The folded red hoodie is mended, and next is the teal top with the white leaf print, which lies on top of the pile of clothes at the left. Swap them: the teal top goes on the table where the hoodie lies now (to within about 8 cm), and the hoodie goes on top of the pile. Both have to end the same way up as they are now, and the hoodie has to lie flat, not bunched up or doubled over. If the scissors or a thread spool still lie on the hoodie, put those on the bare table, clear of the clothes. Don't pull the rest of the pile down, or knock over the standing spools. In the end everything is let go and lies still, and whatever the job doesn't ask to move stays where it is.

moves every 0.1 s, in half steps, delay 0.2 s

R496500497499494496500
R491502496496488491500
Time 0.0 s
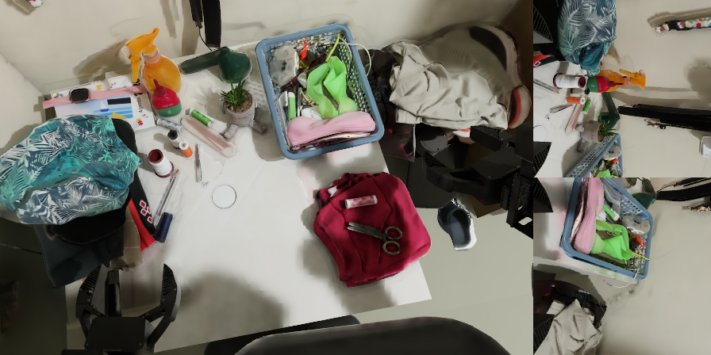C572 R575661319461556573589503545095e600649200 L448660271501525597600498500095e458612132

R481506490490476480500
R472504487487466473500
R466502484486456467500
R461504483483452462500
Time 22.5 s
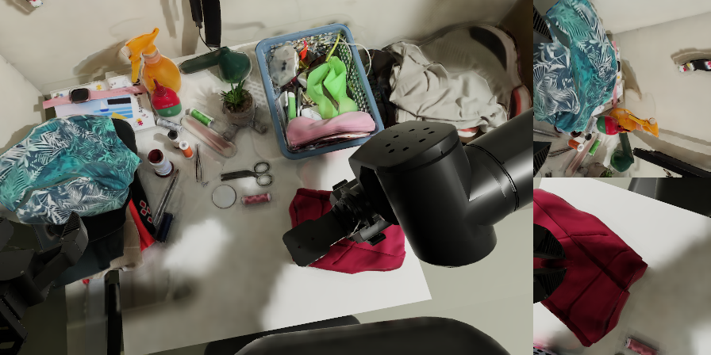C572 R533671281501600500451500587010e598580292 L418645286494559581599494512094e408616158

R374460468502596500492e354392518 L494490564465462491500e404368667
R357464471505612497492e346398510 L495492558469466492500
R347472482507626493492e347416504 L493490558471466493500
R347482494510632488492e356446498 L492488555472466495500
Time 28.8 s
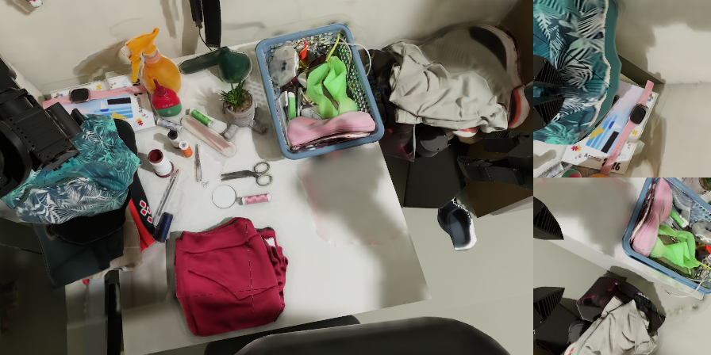C572 R588658310471587540581501558050e646583223 L410665321472590534577499564010e391569233

hold
hold
hold
L503486496
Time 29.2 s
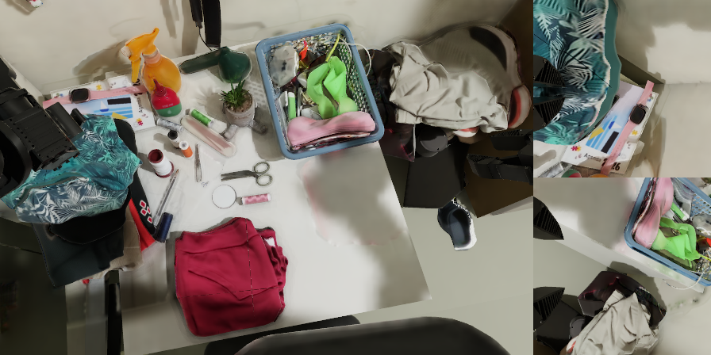C572 R591658311471587540582501557050e646582220 L410665321472590534577499564010e391569233

L505474493
L512444488
L515424484
L522406482502506500491
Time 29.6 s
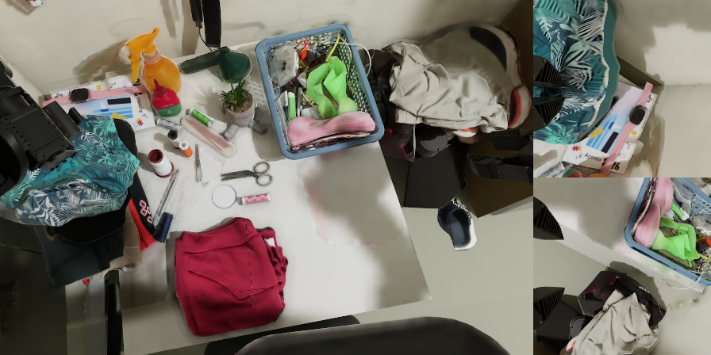C572 R591658311471587540582501557050e646582220 L410661319472590534576500565010e390568231

L527400476502512500491
L532394469504518499491
L535388466506524499491
L551408465504530501491
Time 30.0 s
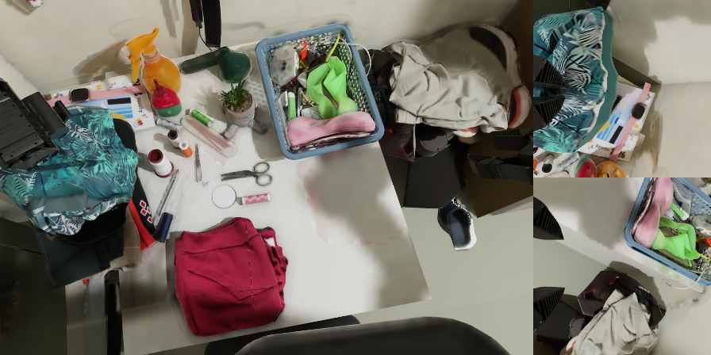C572 R591658311471587541582501557050e646582220 L414644313473590534580501560009e388565223

L567428468504532501491
L591466470502538500491
L607494473502542498491
L617510471500544500491
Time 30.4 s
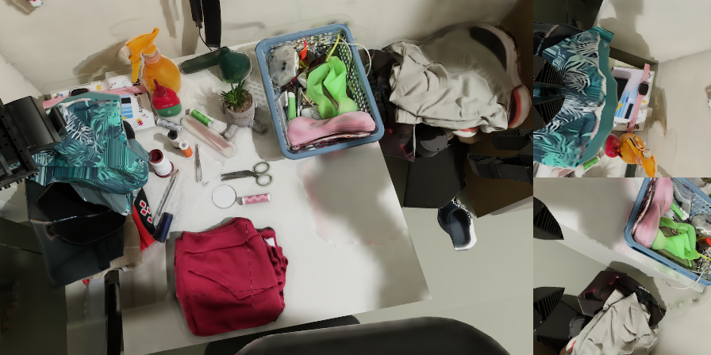C572 R591658311471587541582501557050e646582220 L426629306481590540591500542009e387563215

L619514471498544500491
L619516471498544500491
L617516471500544500491
L621518472500542500491
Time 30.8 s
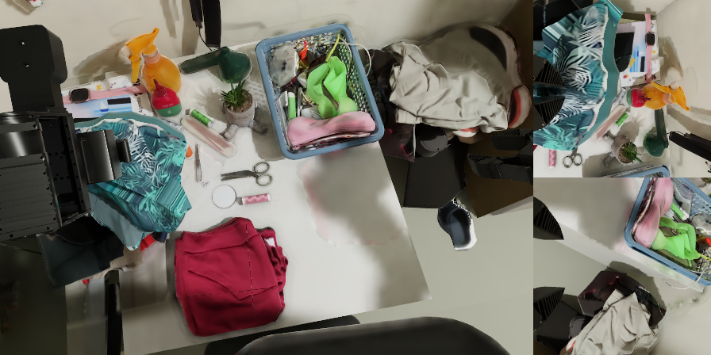C572 R591658311471587541582501557050e646582220 L449630301495590544599499512009e390558221

L620520476498540502491
L619520481498538502491
L620520488500536500491
L622520490500534498491
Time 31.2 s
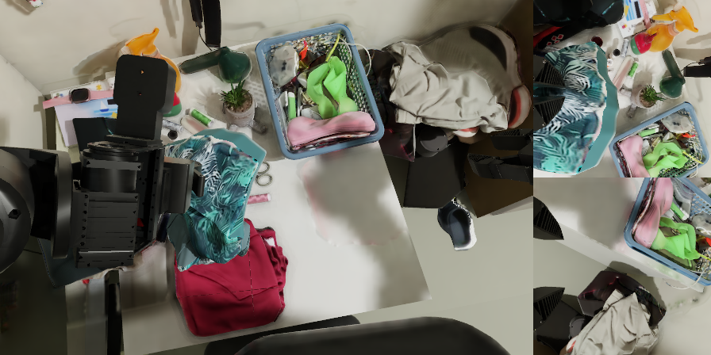C572 R591658311471587541582501557050e646582220 L474634296508590542598500482009e399550233

L622520490500534500491
L618524489500532500491
L616528487500530500491
L607548481498524500491
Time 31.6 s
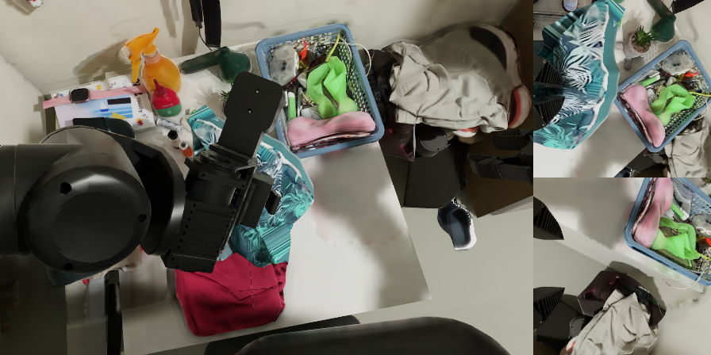C572 R591658311471587541582501557050e646582220 L499639294518590539591500458009e414546250

L600562478498520500491e580542572
L589574470496516499491e577558567
L587578467496514499491
L582576466498508502491
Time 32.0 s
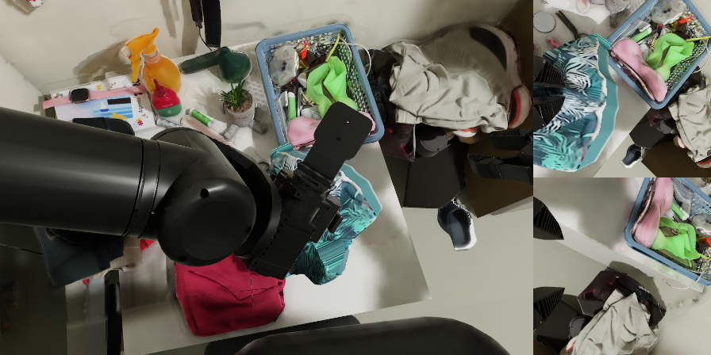C572 R591658311471587541582501557050e646582220 L520649290524590536582500443009e431551264

L575572467e571586546
L569570470e556600539
L569570470
L555572478
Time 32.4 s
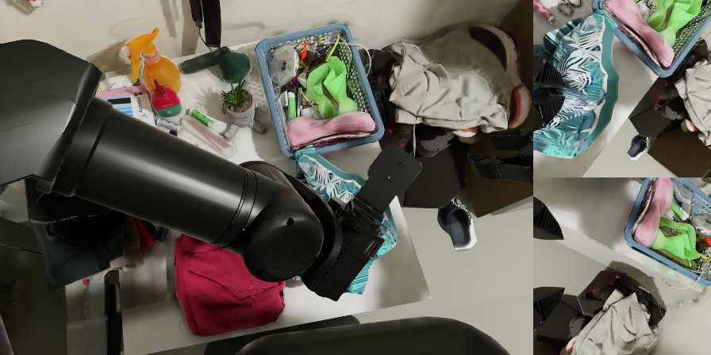C572 R591658311471587541582501557050e646582220 L536664285525590535580501440009e447566274

L544574482e509654506
L532578482494500499491
L531570487492500497491
L533548498
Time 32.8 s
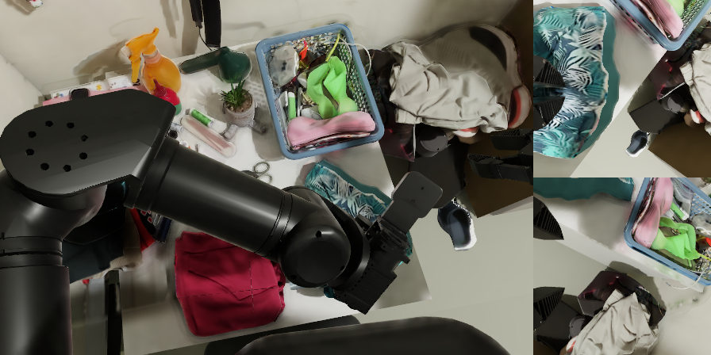C572 R591658311471587541582501557050e646582220 L546678282525590535579501439009e453591277

L540532501e515642454
L539520499e516636444
L529514495494496497491
L517506495
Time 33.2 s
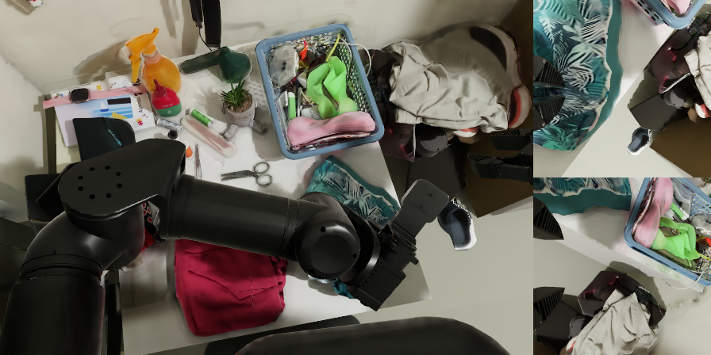C572 R591658311471587541582501557050e646582220 L553686283525590534579501438009e455614271

L510502490
L505500495
L503500496e501492506
L503500496e501490506
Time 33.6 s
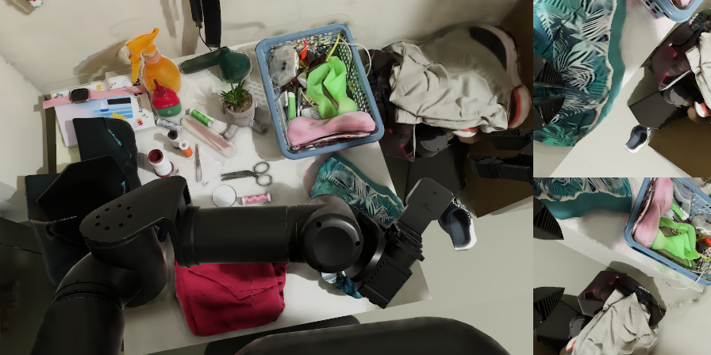C572 R591658311471587541582501557050e646582220 L555687283526591534580499440009e457629263

L503500496
L503500496
L503500496
hold
